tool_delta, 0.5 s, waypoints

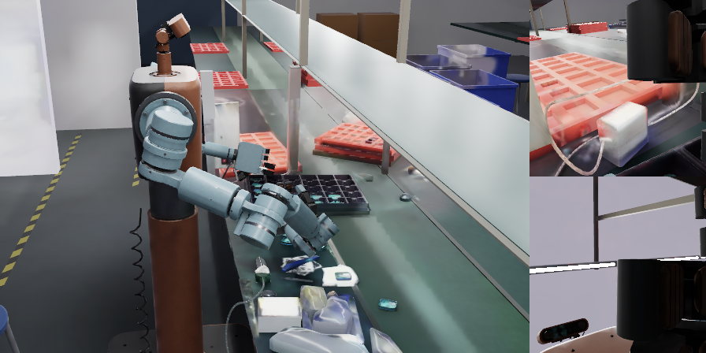R 81 650 1692, -1 -98 21, 58 -18 -80, 58, tips -73 -68 112, -85 -134 118, -64 -151 116, -14 -82 62, 5 -92 54. L -32 774 2192, -12 41 90, 98 -10 18, 57, tips -73 72 109, -82 140 115, -59 150 113, -12 83 61, 8 92 54. Camera 853, 0 34 94, 100 0 0

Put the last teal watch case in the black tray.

R500500500500499500502t500499499i500501500m500501500r500500500l500500500 L528502486500499499504t500500500i500499500m500500500l500500499
